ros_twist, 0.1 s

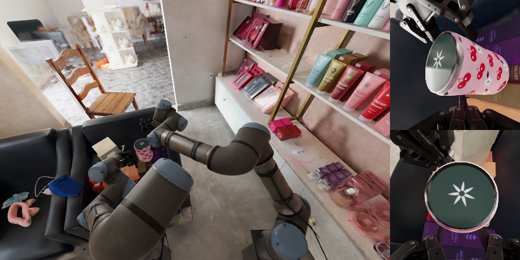R 503 343 185, -19 42 -89, 91 41 0, 57. L 451 437 190, 79 -6 -62, -60 -29 -74, 0. Camera -103 35 945, 70 3 -72, 0 -100 -3

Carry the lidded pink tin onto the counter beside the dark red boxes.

right_twist: {linear: {x: 0.000, y: -0.001, z: -0.005}, angular: {x: 0.00, y: 0.00, z: 0.00}}
right_gripper: {position: 0.056}
left_twist: {linear: {x: 0.000, y: 0.000, z: -0.003}, angular: {x: 0.00, y: 0.00, z: 0.00}}
left_gripper: {position: 0.000}
